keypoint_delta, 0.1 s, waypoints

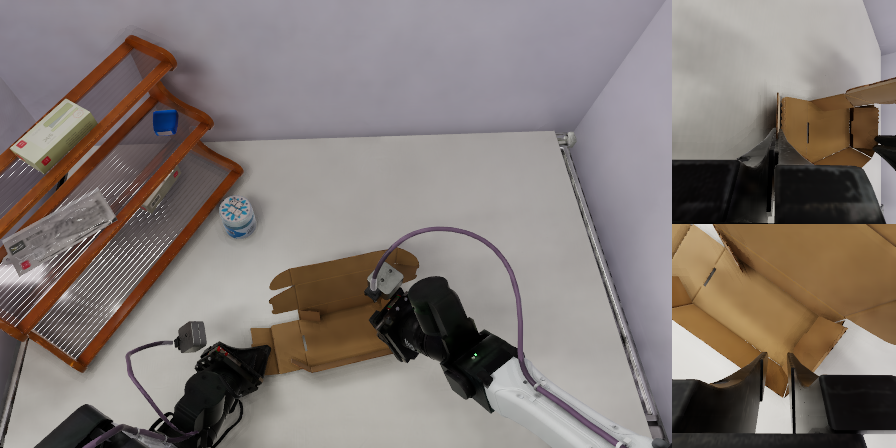R 95 843 236, -55 70 46, 65 1 76, 23. L -123 897 213, 27 40 87, 66 -74 14, 1. Camera 918, 1 89 46, 100 -1 0

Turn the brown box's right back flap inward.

R482491528477476493460475491 L498501501496504499502497500
